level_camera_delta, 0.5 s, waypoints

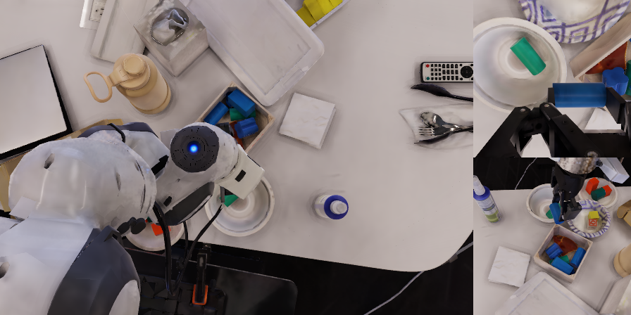R -8 1051 75, 15 99 1, -10 1 99, 58. Camera 1177, 0 100 8, 100 0 0

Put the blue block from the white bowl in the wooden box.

R483515554501438499460
